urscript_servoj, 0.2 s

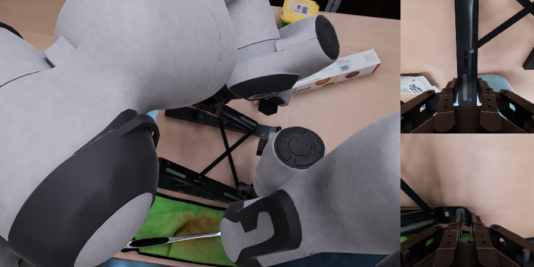R joints 35 6 -6 -169 6 174 -18, 284 -105 27, -1 0 -100, -8 -100 0, 13. L joints -35 21 1 -121 35 118 -8, 470 59 119, 6 58 -81, -100 8 -1, 28. Camera 60 -1 888, 39 6 -92, 15 -99 0
servoj([0.6022, 0.0987, -0.1006, -2.9452, 0.1116, 3.0402, -0.3112]) # right
rq_move(216) # right
servoj([-0.6145, 0.3631, 0.0174, -2.1075, 0.6115, 2.0533, -0.1403]) # left
rq_move(170) # left

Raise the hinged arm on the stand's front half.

servoj([0.6118, 0.1114, -0.0912, -2.9432, 0.1223, 3.0480, -0.2923]) # right
rq_move(255) # right
servoj([-0.6139, 0.3717, 0.0135, -2.0880, 0.6016, 2.0323, -0.1163]) # left
rq_move(255) # left
